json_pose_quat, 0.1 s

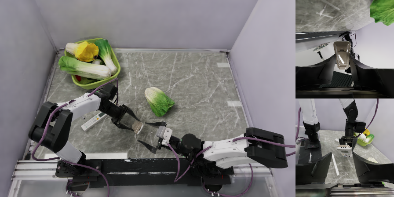R 110 10 191, 37 92 10, 88 -39 27, 77. L 170 54 136, -26 -77 -59, 75 -54 37, 49. Camera -191 19 969, 51 -3 -86, -1 -100 3
{"right": {"position": [0.110, 0.010, 0.191], "rotation": [0.329, -0.499, -0.446, -0.666], "gripper": 0.077}, "left": {"position": [0.170, 0.054, 0.136], "rotation": [0.344, 0.827, 0.331, -0.295], "gripper": 0.049}}

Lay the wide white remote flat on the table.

{"right": {"position": [0.106, -0.009, 0.162], "rotation": [0.282, -0.587, -0.375, -0.660], "gripper": 0.078}, "left": {"position": [0.184, 0.043, 0.105], "rotation": [0.260, 0.892, 0.320, -0.184], "gripper": 0.038}}
